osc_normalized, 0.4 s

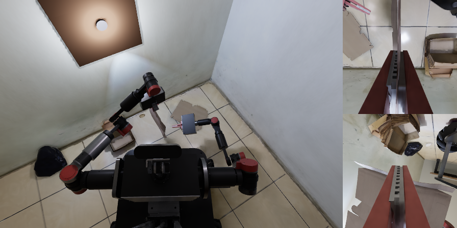R 418 -67 289, 1 95 -31, -98 -6 -21, 0. L 418 57 547, 0 0 -100, -47 88 1, 1. Camera -129 -40 1490, 48 -1 -88, -2 -100 0

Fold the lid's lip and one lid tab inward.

[-0.003, 0.041, -0.013, -0.025, 0.098, 0.008, 1.00, -0.005, 0.002, -0.007, 0.003, 0.006, -0.100, 1.00]
